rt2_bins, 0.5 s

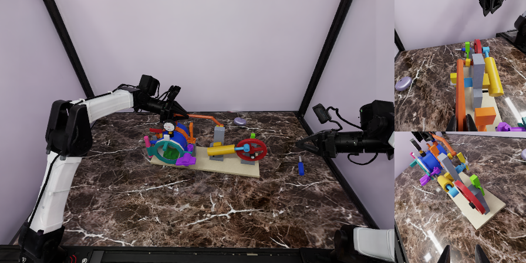R 261 -327 217, 45 76 -47, 67 -64 -38, 24. L 440 40 198, -16 -95 -26, -98 17 -4, 11. Camera -173 -25 634, 76 3 -65, 2 -100 -2

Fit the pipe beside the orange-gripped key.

0 128 128 128 128 128 128 191 128 133 128 129 132 127 163
